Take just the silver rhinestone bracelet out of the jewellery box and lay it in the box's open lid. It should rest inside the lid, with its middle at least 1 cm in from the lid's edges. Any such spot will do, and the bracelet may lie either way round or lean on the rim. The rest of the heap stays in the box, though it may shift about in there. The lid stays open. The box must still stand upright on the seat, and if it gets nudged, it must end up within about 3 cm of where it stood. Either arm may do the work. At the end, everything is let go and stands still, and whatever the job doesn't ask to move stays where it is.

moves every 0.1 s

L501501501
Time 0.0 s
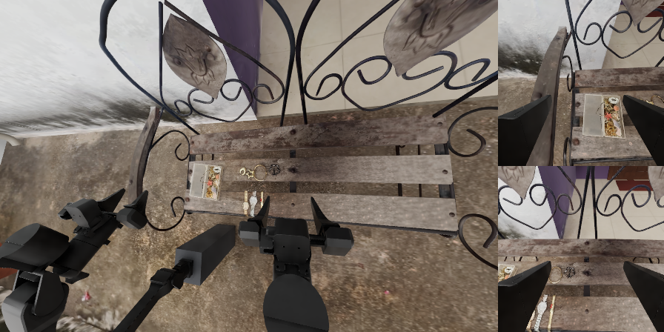C574 R494587244500561579600500500086 L382590244503566575600500497086

L503505506496500500500
L508510511492501499500
L512514516489502499500
L516520520487502499500
L520526523484502499500
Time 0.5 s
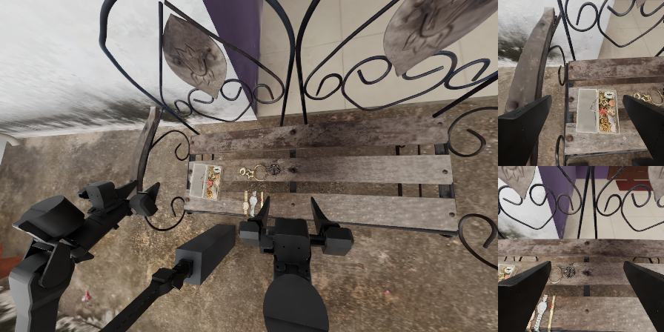C574 R494587244500561579600500500086 L387598251506578563600497494086

L524532524482502499500
L526537523481502501500
L529542521480502502500
L530545518480501503500
L531548514480502503500
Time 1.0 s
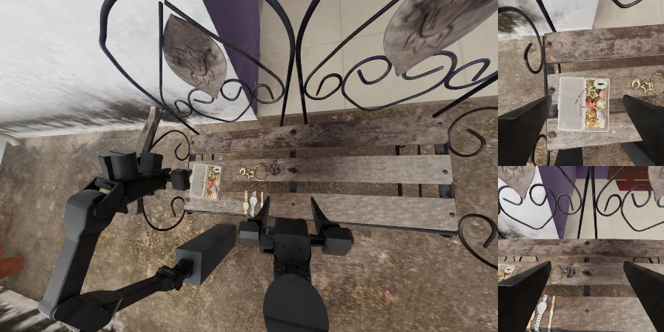C574 R494587244500561579600500500086 L401618262506594532600497492086

L529549509480502504500
L527548505482502505500
L524545502484501505500
L521541500486501505500
L517534497488501504500
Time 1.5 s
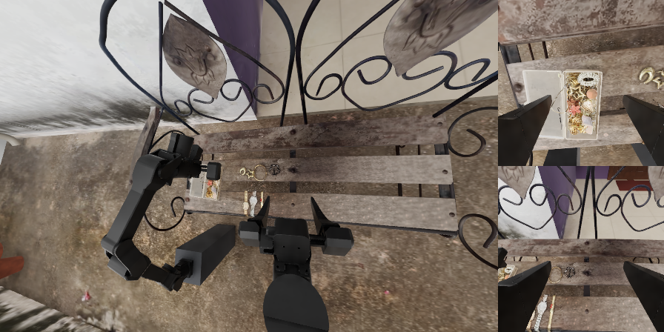C574 R494587244500561579600500500086 L414641263499600504599502489086

L512525497492501503500
L507514498496500502500
L502505500
hold
hold
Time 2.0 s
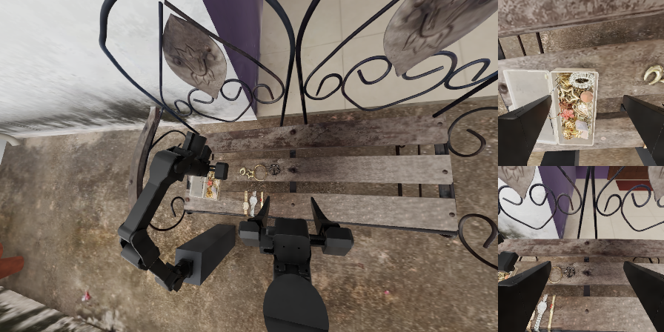C574 R494587244500561579600500500086 L416646262496600498599503489086

hold
hold
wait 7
L497504500500500500462
L493507499499500500462
L492509499500500500477
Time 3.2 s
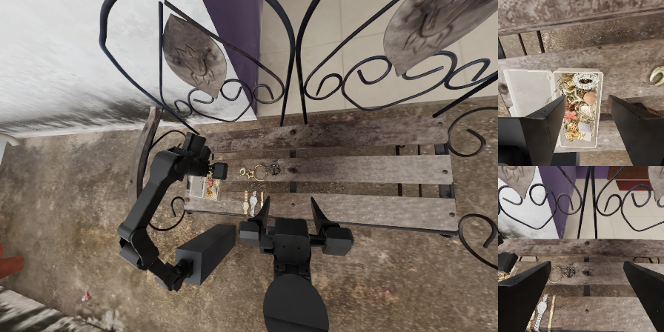C574 R494587244500561579600500500086 L414648262496600498599504489044

L492508499
L495509499500500500509
L496508499
L497508499
L498508500
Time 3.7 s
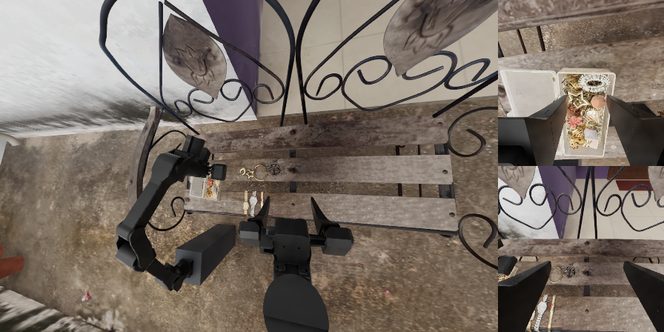C574 R494587244500561579600500500086 L412652262496600498599504489046

L500507500
L501508500
L502507499
L503504499
L503504499
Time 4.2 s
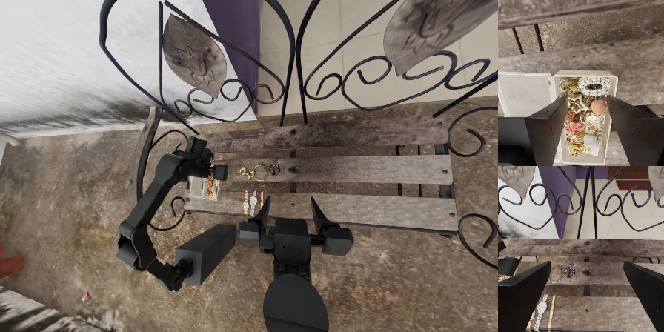C574 R494587244500561579600500500086 L413655262496600498599504489046

L503504500
L502503500
L501503499
L499501500
L498501500
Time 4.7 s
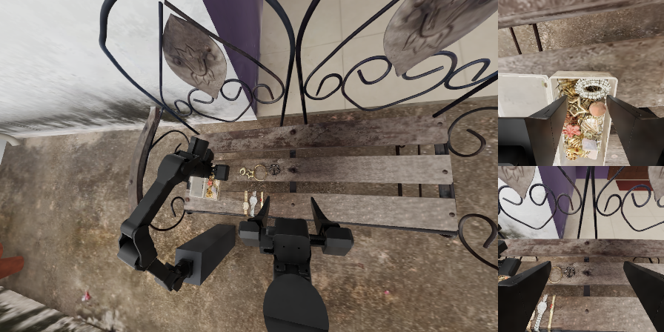C574 R494587244500561579600500500086 L413656262496600498599504489046

L496501500
L495501500
L496500500
L498499501
L503499501
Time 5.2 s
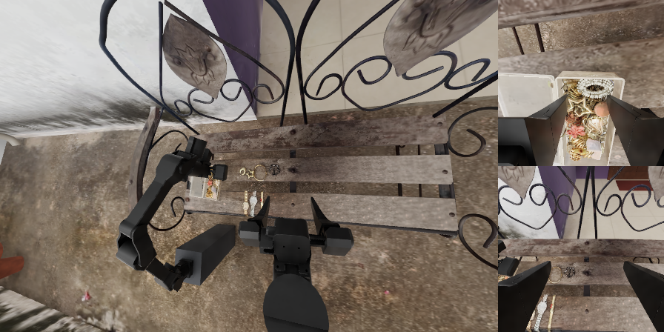C574 R494587244500561579600500500086 L412656262496600498599504489046

L506500501
L506500505500500499500
L504501508500500498500
L502500508499500497500
L500501506499500496500
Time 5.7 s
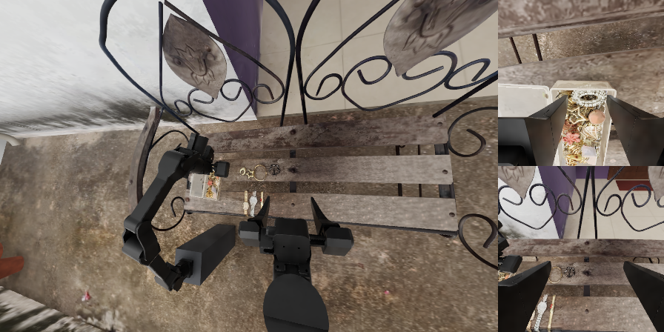C574 R494587244500561579600500500086 L414656265499600497599501489046

L498500503500500497500
L495501502500500498500
L496501501500500499496
L498500500
L499502499
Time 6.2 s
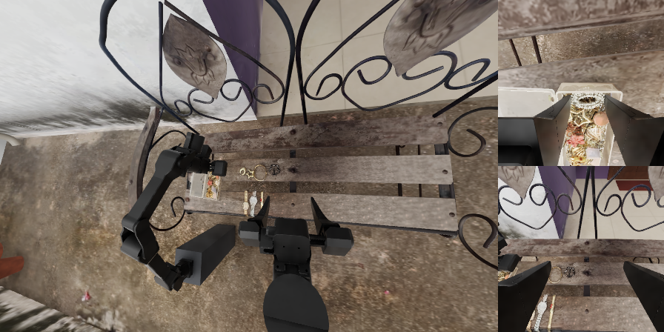C574 R494587244500561579600500500086 L412657265501600497599498489040

L500502500500500501500
L501502500500500502500
L500501500
L500500500500500501491
L499501500500500501491
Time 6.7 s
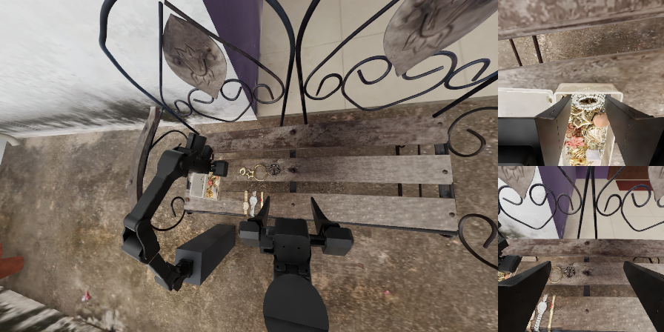C574 R494587244500561579600500500086 L412657265499600497599500489037

L500499500500500500495
L501497499
L500492500
L500487501
L498485501500500500507
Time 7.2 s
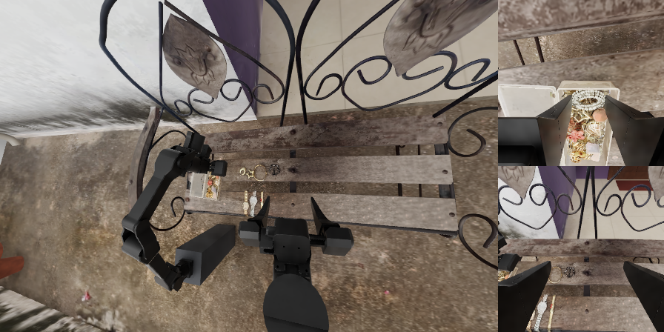C574 R494587244500561579600500500086 L412654265499600497599500489036

L495486501
L494491501
L495495501
L496498501
L496497501
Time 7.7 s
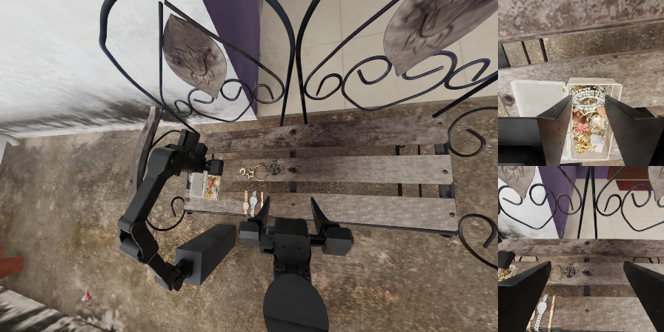C574 R494587244500561579600500500086 L410651266499600497599500489036

L496497501
L496497500
L497498500
L498499500
hold
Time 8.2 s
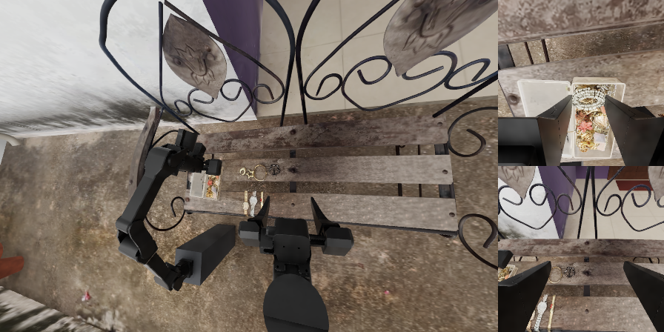C574 R494587244500561579600500500086 L408650266499600497599500489036

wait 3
L494500500
L488500500500500499500
L485499500
L486499500500500498500
L486500500
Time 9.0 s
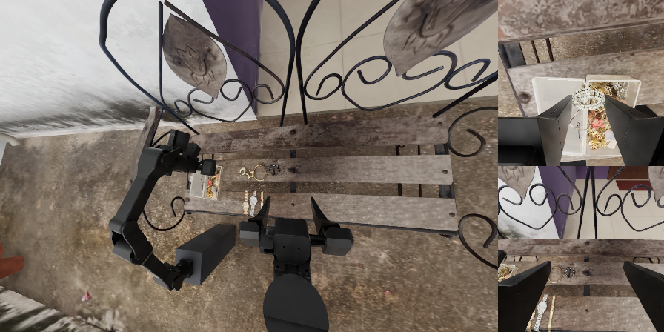C574 R494587244500561579600500500086 L403650266501600497599498489036

L486501500500500498500
L486503499500500498500
L488502499500500498500
L489504499500500498500
L489506500500500497500
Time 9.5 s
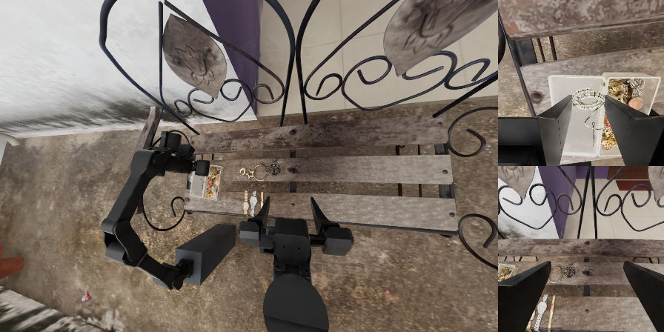C574 R494587244500561579600500500086 L396652265505600497599495489036

L491507500
L493508500
L495509500
L497508500
L499505501
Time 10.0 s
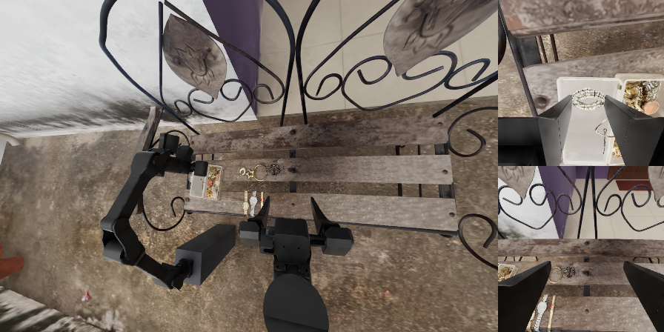C574 R494587244500561579600500500086 L393655265507600497599493489036

L500504500
L500503500
L500502500500500500514
L500500500500500500512
L500500500500500500507
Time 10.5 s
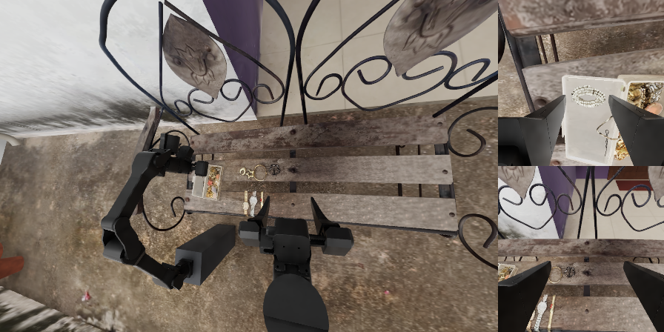C574 R494587244500561579600500500086 L393656265507600497599493490048

L500499500
L500496500
L500495500
L500490500
L500486500
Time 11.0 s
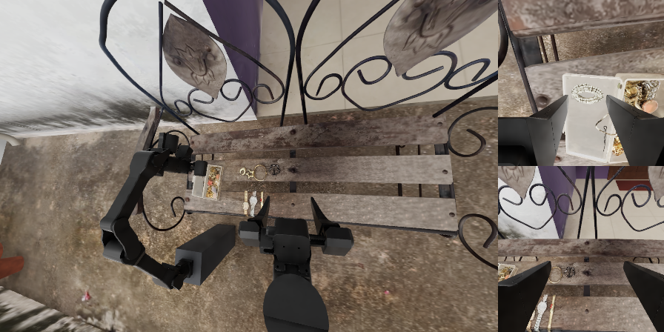C574 R494587244500561579600500500086 L393653265507600497599493490045

L500483499
L500487499
L500488498
L500486497
L500484497
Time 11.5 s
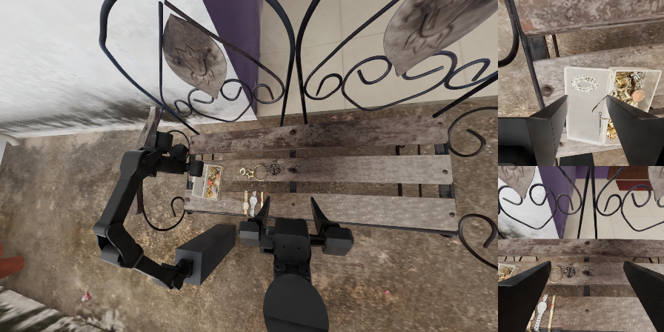C574 R494587244500561579600500500086 L393647264507600497599493489045

L500486497
L500492499
L500497500
hold
hold
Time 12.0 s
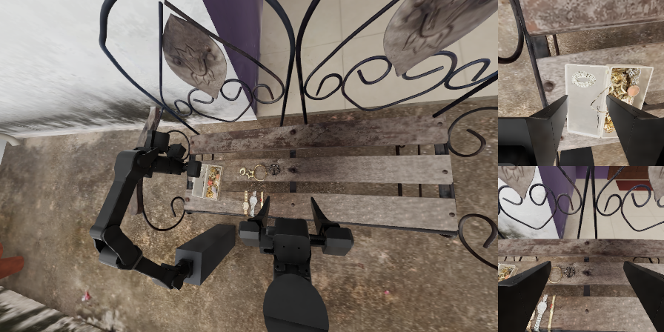C574 R494587244500561579600500500086 L393644264507600497599493489045

hold
hold
hold
hold
hold
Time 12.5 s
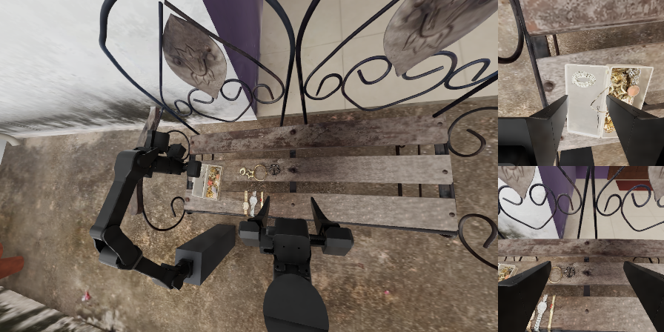C574 R494587244500561579600500500086 L393644264507600497599493489045

hold
hold
hold
hold
hold
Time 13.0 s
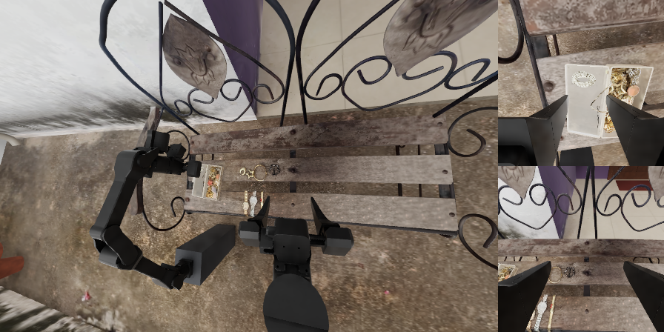C574 R494587244500561579600500500086 L393644264507600497599493489045

done
